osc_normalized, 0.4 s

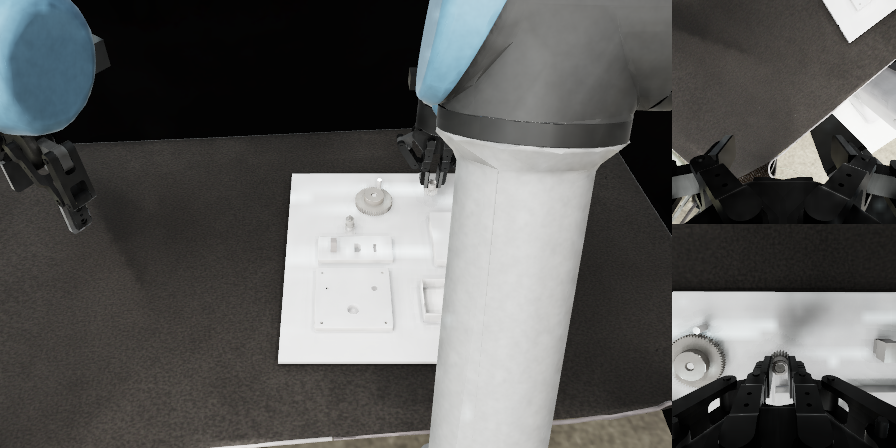R 616 -206 60, 0 0 -100, -7 -100 0, 14. L 326 254 311, 1 2 -100, -66 -75 -2, 85. Camera -117 6 717, 69 -5 -72, -7 -100 0

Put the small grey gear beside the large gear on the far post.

[0.008, 0.020, -0.003, 0.000, -0.007, -0.002, 1.00, 0.000, 0.000, 0.000, 0.000, 0.000, 0.000, -1.00]
